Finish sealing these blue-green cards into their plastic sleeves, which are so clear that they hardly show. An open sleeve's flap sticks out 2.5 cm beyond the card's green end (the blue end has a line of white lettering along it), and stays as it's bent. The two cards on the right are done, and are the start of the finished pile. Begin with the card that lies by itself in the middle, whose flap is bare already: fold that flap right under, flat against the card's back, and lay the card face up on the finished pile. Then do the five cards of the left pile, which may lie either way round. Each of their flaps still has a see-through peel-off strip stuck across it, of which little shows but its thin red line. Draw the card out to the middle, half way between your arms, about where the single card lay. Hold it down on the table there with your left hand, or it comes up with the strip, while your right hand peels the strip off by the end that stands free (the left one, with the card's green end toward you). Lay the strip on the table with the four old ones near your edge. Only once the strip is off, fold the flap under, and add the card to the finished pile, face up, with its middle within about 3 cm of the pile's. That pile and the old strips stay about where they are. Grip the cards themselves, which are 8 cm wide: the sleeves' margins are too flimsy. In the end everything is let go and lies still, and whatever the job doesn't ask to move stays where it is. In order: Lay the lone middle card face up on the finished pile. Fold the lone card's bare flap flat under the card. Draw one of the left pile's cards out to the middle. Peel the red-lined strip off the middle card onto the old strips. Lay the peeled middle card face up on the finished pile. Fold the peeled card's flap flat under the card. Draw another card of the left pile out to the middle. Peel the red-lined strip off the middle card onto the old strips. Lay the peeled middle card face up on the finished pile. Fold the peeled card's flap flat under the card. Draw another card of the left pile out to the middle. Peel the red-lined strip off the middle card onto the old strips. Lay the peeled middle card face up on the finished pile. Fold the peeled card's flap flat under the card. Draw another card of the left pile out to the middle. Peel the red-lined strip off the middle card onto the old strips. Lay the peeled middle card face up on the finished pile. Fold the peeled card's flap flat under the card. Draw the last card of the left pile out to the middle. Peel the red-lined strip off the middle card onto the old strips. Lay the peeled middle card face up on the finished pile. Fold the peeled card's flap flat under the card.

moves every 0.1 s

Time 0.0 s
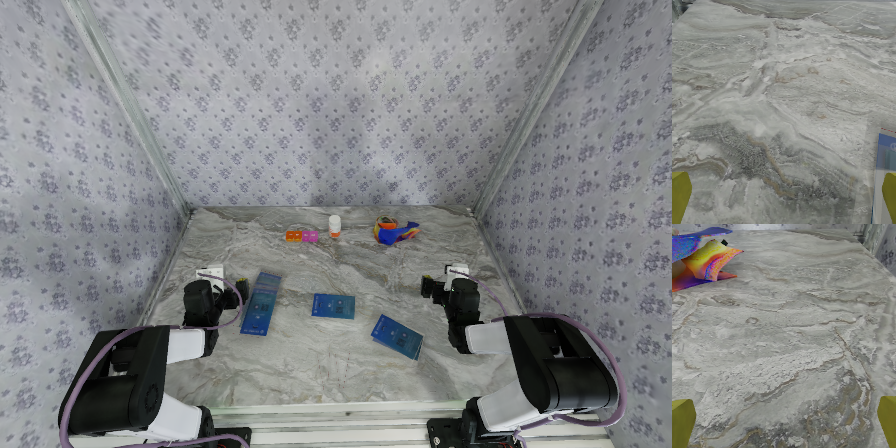C547 R589688367515541590599495486093 L422688363491544589599499510093

R494498499498497500500
R488495498496494501500
R471488495491485501500
R454478495489476501500
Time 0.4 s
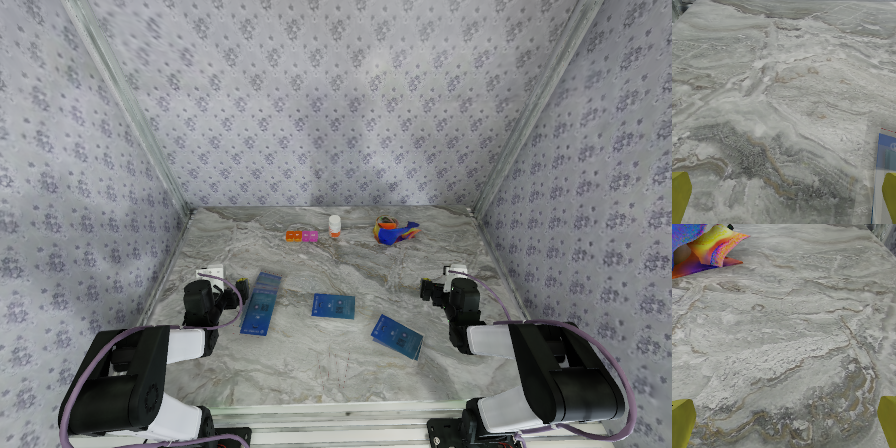C547 R586688365510546588599495491093 L422688363491544589599499510093

R432474494483465500500
R418480489477457498500
R411496481471452494500
R410507473468450491500
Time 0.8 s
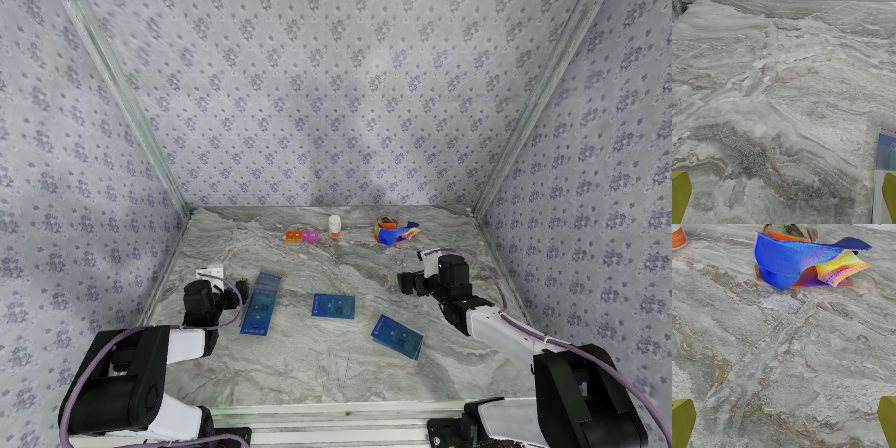C547 R562677367478559578595495531093 L422688363491544589599499510093

R411515469468450486500
R412519467468450483500
R414517465471450480500
R418513465474450478500
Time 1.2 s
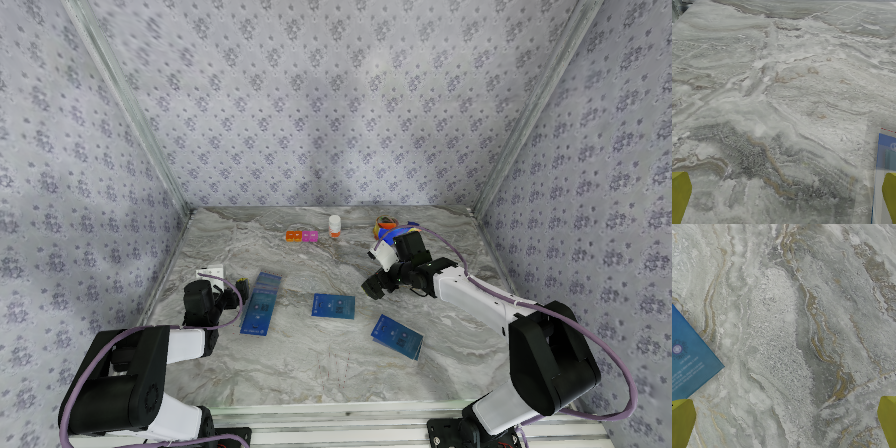C547 R535679364459578548572495569093 L422688363491544589599499510093

R424513465478452476500
R429515464480453474500
R446523464483460476500
R462529467486466477500
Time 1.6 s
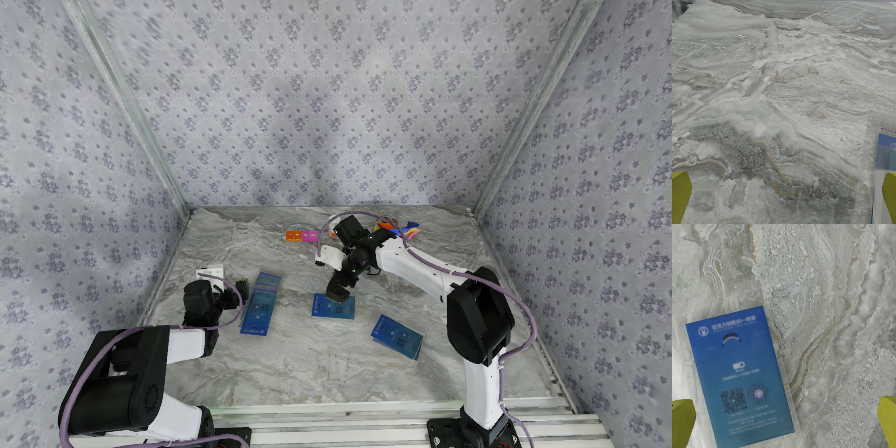C547 R503682359462591515527495596093 L422688363491544589599499510093

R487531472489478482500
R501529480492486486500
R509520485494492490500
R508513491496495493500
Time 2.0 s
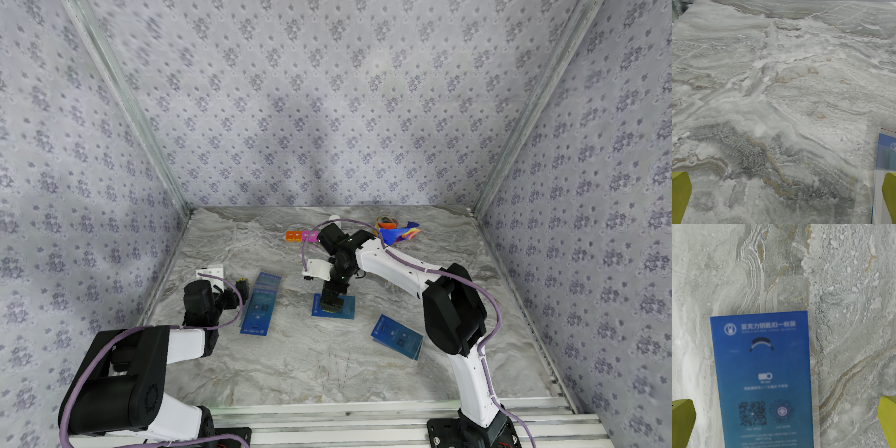C547 R500688355470595505513499599093 L422688363491544589599499510093

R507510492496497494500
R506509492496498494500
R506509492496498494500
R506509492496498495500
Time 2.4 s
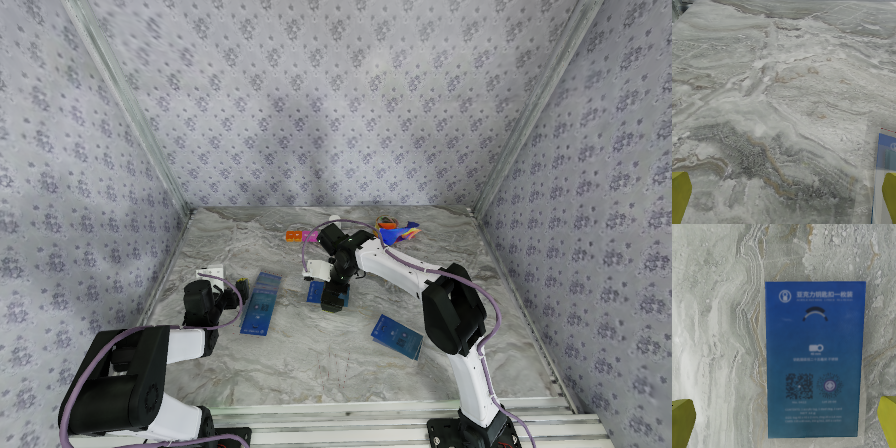C547 R500689355471596505512499599093 L422688363491544589599499510093

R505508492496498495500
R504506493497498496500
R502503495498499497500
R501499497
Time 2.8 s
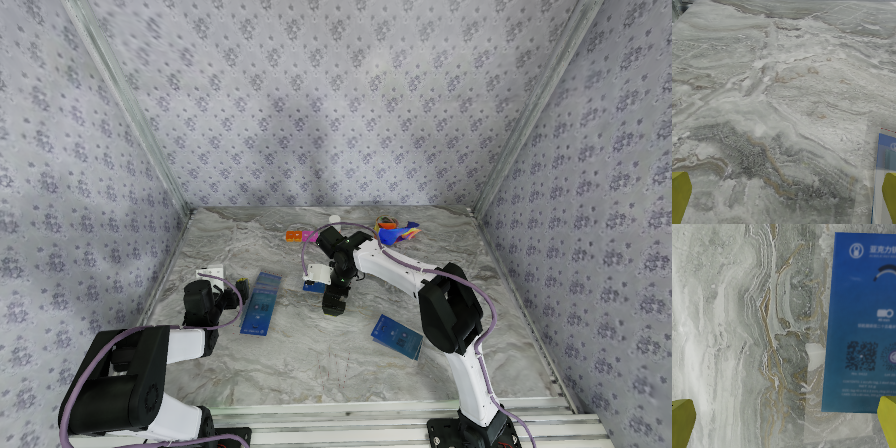C547 R502691353475597502511501599093 L422688363491544589599499510093

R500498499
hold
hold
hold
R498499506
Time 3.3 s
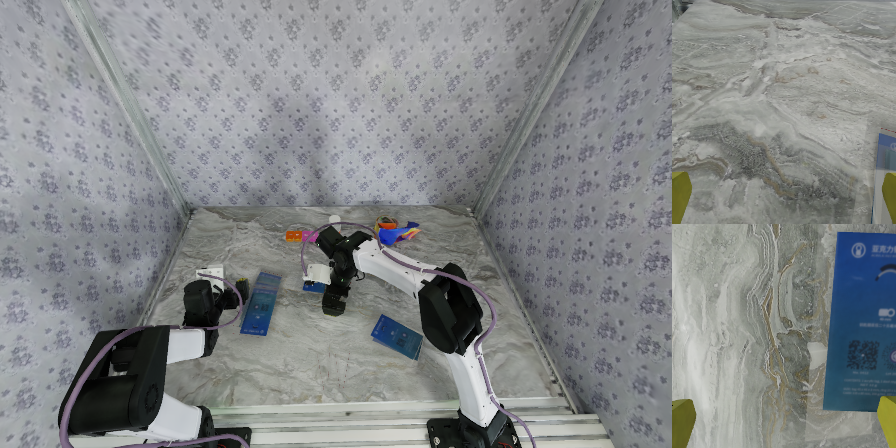C547 R502691353475597501511501599093 L422688363491544589599499510093

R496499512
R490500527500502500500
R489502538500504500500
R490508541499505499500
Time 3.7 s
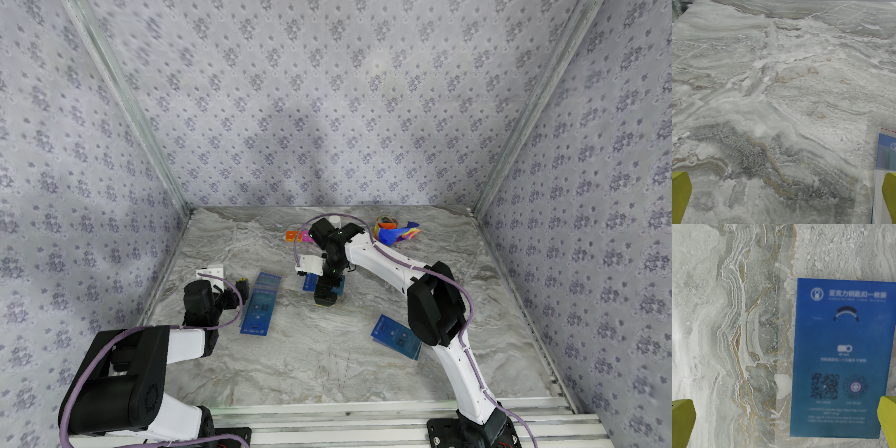C547 R496690359473596504510499599093 L422688363491544589599499510093

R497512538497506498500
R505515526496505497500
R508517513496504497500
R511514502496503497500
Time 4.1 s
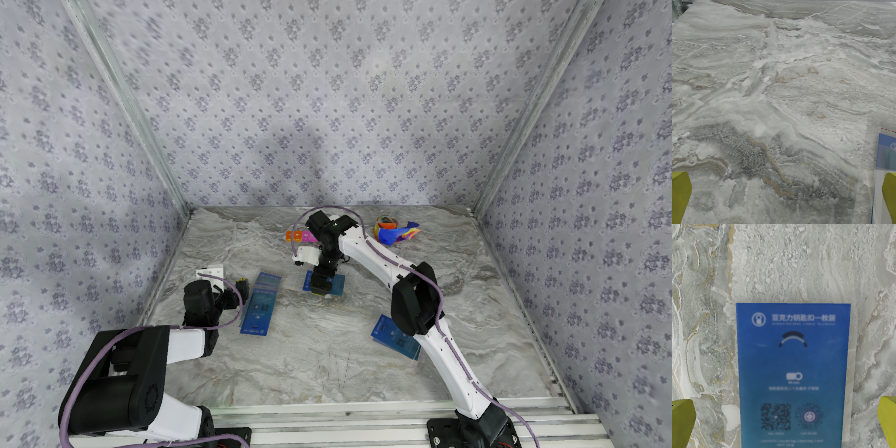C547 R493693370473596504514499599093 L422688363491544589599499510093

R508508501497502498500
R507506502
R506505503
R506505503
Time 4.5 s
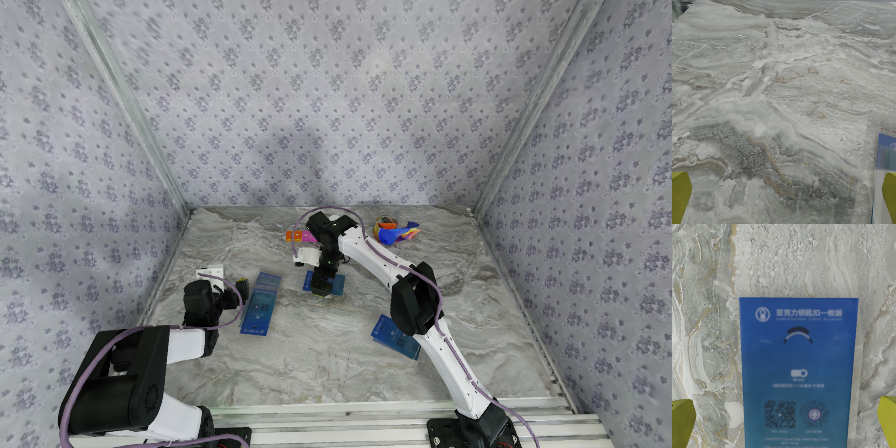C547 R493694369475597503514501599093 L422688363491544589599499510093

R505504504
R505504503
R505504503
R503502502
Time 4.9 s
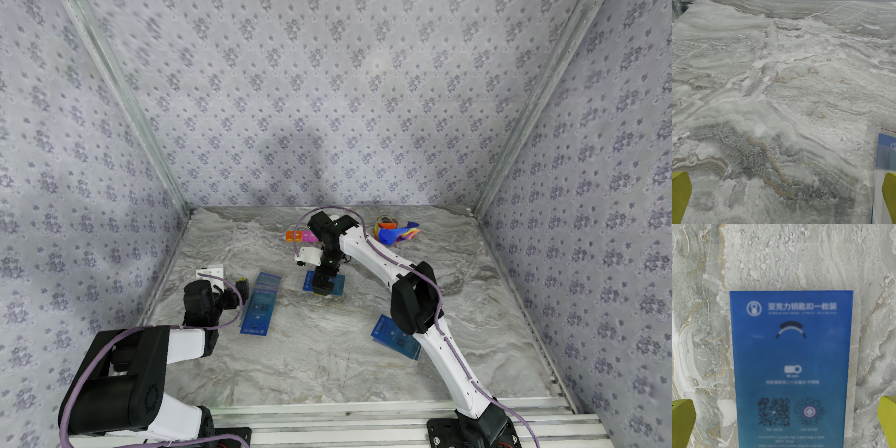C547 R495695370475597503515501599093 L422688363491544589599499510093

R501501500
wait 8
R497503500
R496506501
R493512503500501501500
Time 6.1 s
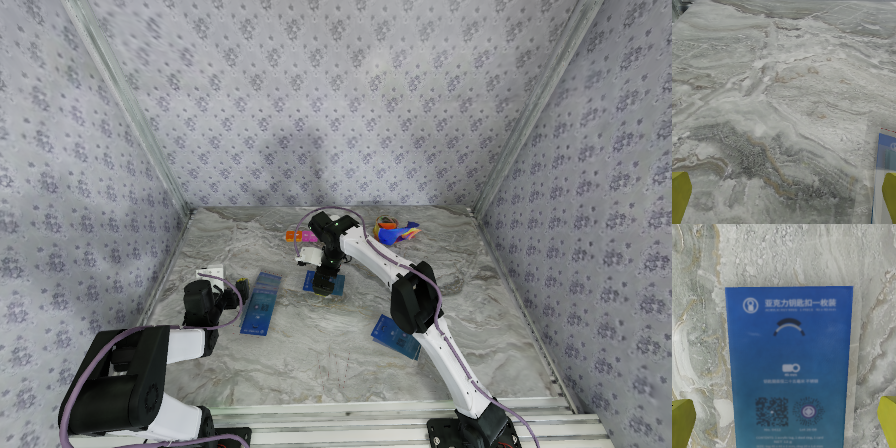C547 R495696370476597502515501599093 L422688363491544589599499510093

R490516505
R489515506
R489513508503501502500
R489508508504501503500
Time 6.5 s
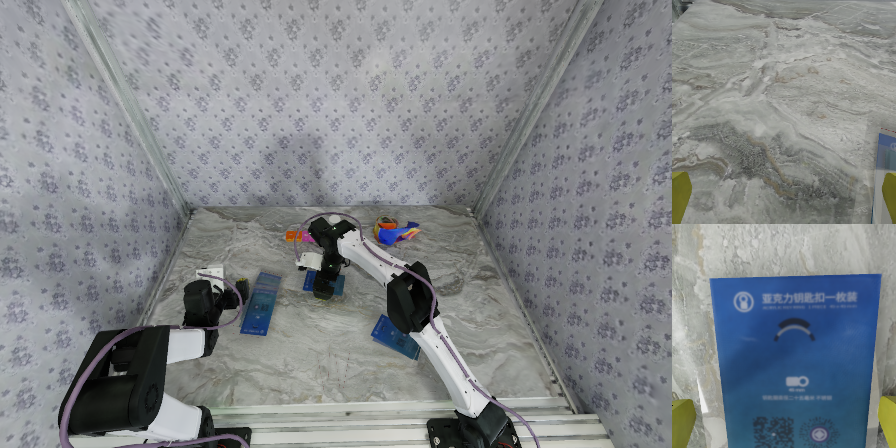C547 R495702370478598499517505599093 L422688363491544589599499510093

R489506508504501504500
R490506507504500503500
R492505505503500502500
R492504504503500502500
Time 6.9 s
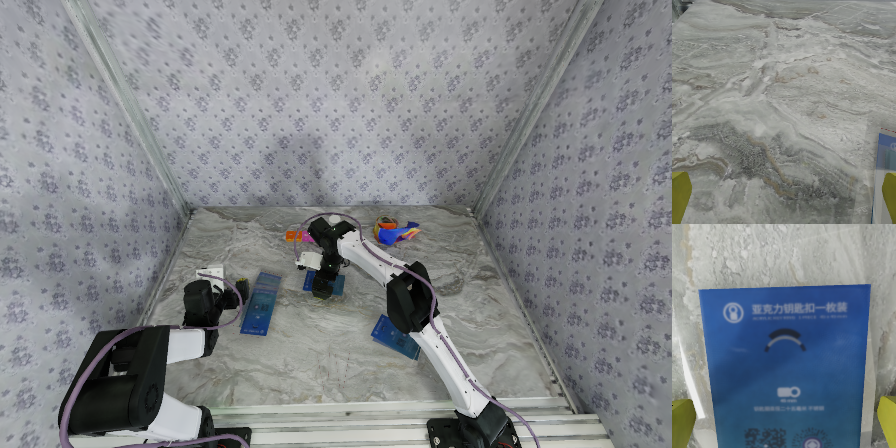C547 R495702371477597501517503598093 L422688363491544589599499510093

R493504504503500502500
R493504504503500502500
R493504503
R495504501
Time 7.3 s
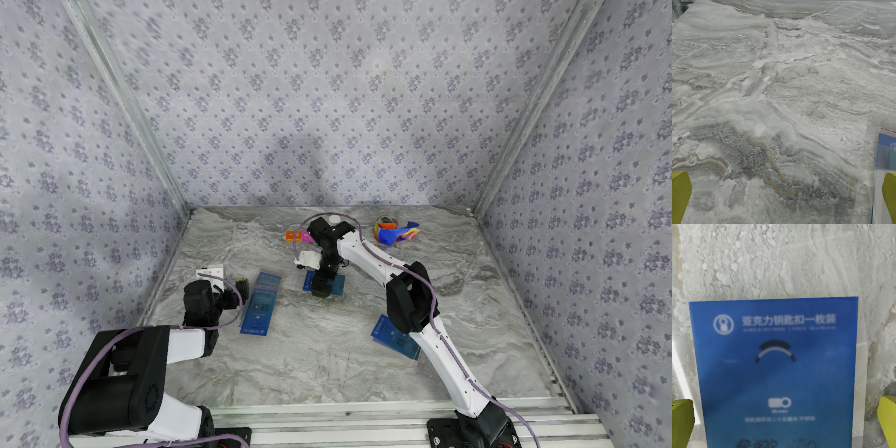C547 R493703372475597503517501598093 L422688363491544589599499510093

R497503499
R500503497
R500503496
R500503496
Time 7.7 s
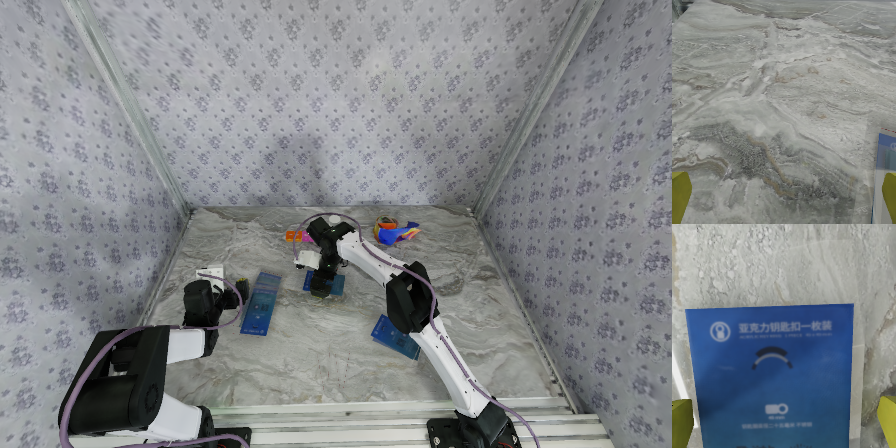C547 R493703373474597504518500598093 L422688363491544589599499510093

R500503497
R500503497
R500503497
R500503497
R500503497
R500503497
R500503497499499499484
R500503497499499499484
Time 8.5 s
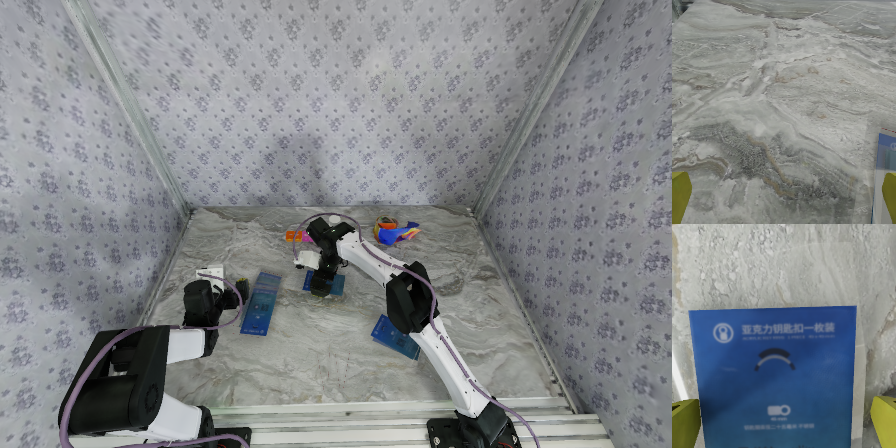C547 R493703373474597504518500598086 L422688363491544589599499510093

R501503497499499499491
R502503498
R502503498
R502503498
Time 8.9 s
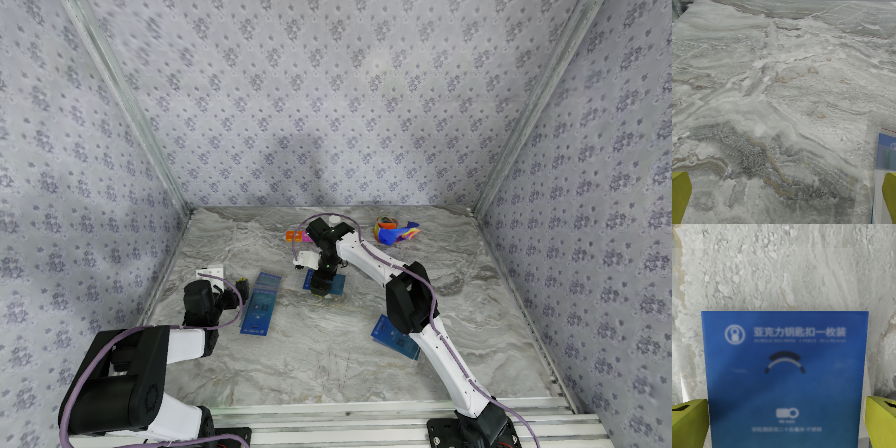C547 R492703372474597504517500599078 L422688363491544589599499510093

R502502499499500499488
R502502499499500499488
R501502499499500499490
R501502499499500499491
R501502499499500499491
R501502500 L500495500
R501502500 L500489500
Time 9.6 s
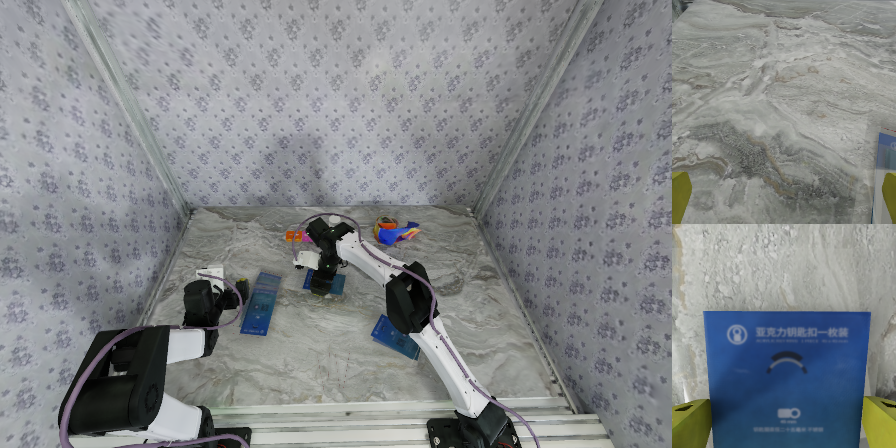C547 R492703372474597504517500599075 L422688363491544589599499510093

R501498500 L505474497500501500500
R501495499 L510456496502502500500
R502486499500502500490 L523446490503505500500
R503477498500505500490 L536449485503508500500
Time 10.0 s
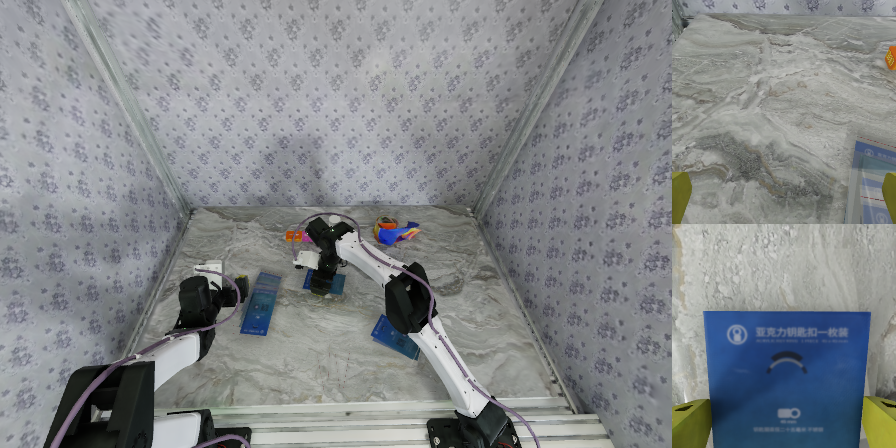C547 R492703372475597503517501598075 L426678360494542590600499506093

R506465494500516499490 L551470472499511500500
R510453490500526498490 L557487464497512500500
R515448486500542497490 L560498459496512500480
R521443481500554496490 L558506455495511500480
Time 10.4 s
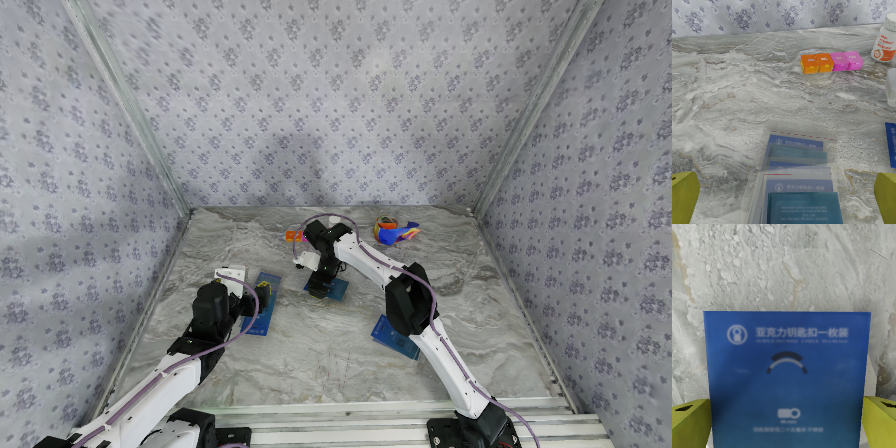C547 R494702369481598502534504594075 L445670352510540591599499489085

R522444483502564498490 L556508455496510501460
R521447486505569499490 L554505457497508501468
R520453488505572500490 L552503459498507501460
R520458489506574500490 L550501461499506500470
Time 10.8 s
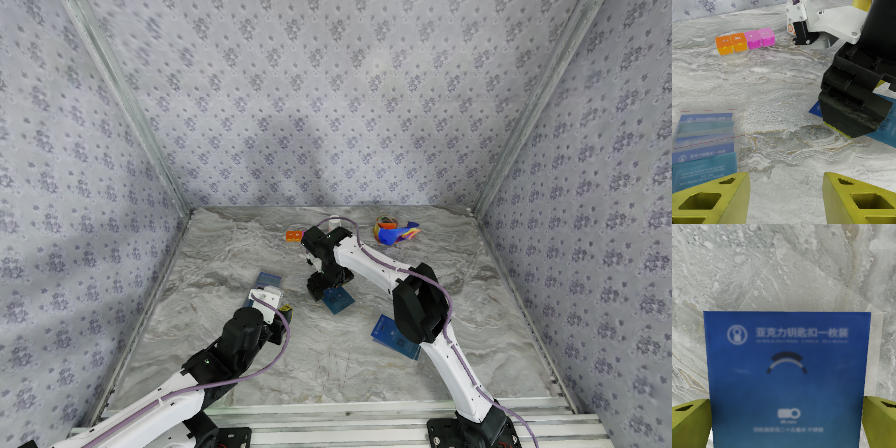C547 R501697360496600506586500551075 L471672335530544584594500467026

R521462488505575501490 L547498464500505500472
R523463486504574502490 L547495467501505499486
R521461488505567503490 L541494476502502499491
R518460490506559504490 L537487485503501497500
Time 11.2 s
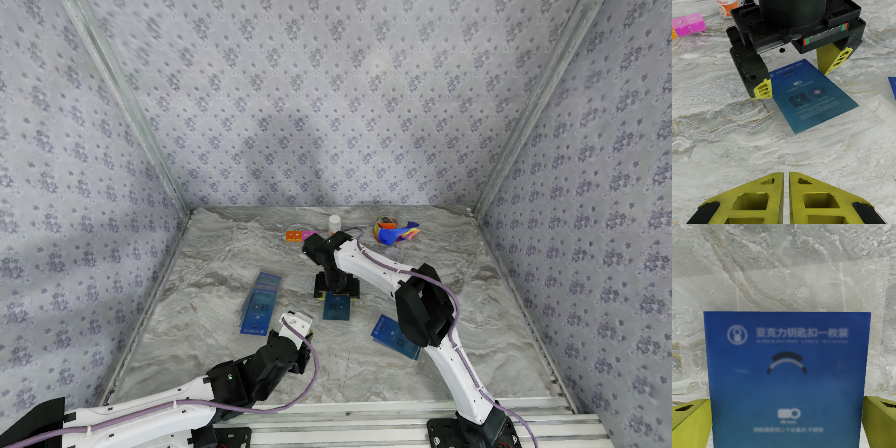C547 R508697354506600504599495488075 L488677322539548578588503454000

R513461495507544504490 L526486499504498495500
R510463497507533504490 L520486509504497494500
R507464501507520504490 L514488514504496493500
R506465502507513504490 L513488515505497492500
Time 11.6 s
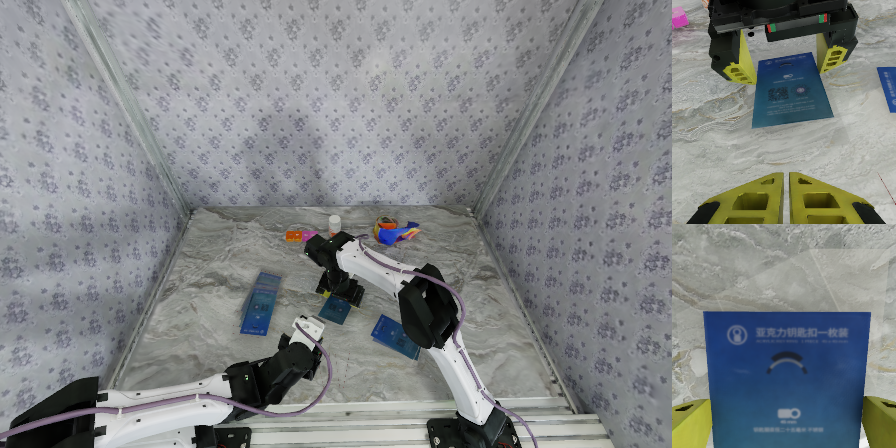C547 R509696352507600502592494461075 L492680321539550577588505453000

R505464503507507504490 L511484513505497492500
R505465503507505504490 L509482511505497492500
R504464504507504504490 L507483508504498493500
R504464504507503504490 L505483507504498494500
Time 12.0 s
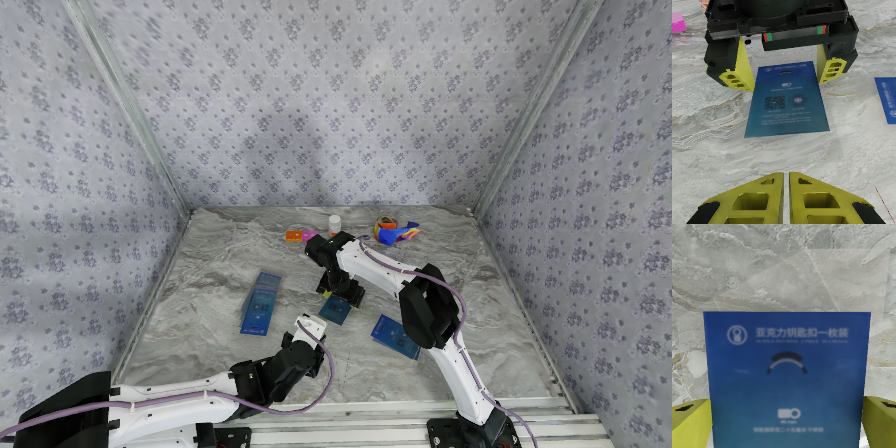C547 R510695352507600502590494456075 L494679323540547579588503453000

R503466505507502504490 L504485507503498495500
R503473504506501503490 L504486506503498496500
R502482503504501502490 L504487505503498496500
R501493501 L503489504502499497500
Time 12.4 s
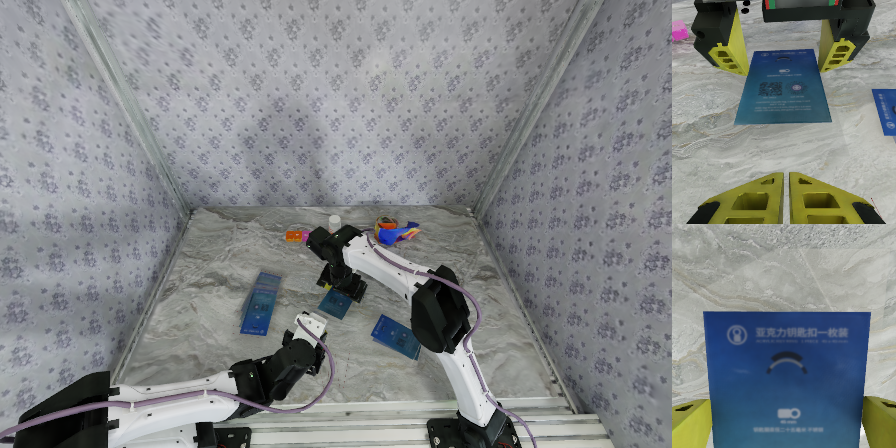C547 R510687352504600508589500455075 L495677324540545580589501454000

L501493503
R500502500 L500497502
R500502501
R499502501
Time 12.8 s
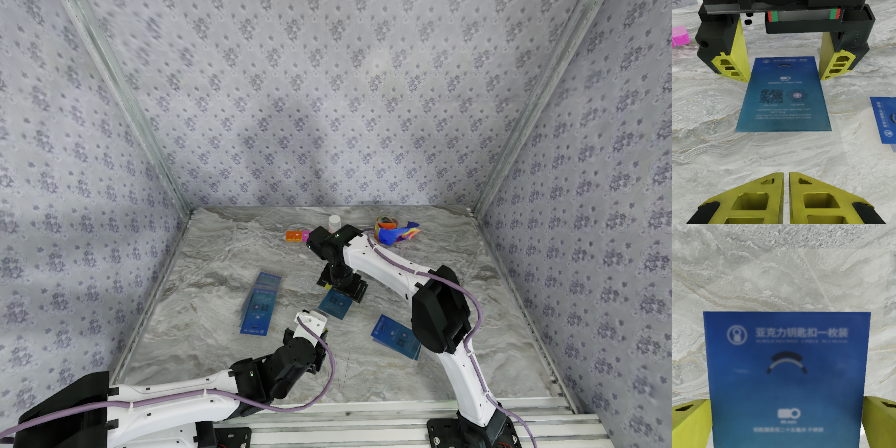C547 R510687352505600508589500455075 L496676324540544580589500455000

R499502500
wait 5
L501500503
L503500507
L507500515
L512503520
L513508516
